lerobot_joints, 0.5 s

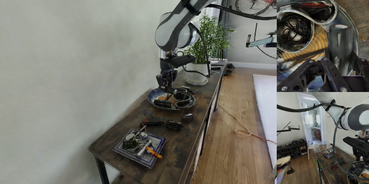R joints -3 32 -14 -103 9 135 -5, 631 -180 125, 0 -2 -100, 29 96 -2, 38. Camera 369 431 430, 54 -73 -43, -82 -57 -7
{"j1.pos": -3.2, "j2.pos": 32.2, "j3.pos": -13.7, "j4.pos": -103.0, "j5.pos": 9.1, "j6.pos": 135.3, "j7.pos": -5.2, "grip.pos": 43}

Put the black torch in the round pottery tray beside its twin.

{"j1.pos": -9.9, "j2.pos": 46.1, "j3.pos": -14.2, "j4.pos": -79.3, "j5.pos": 12.7, "j6.pos": 124.7, "j7.pos": 0.7, "grip.pos": 0}
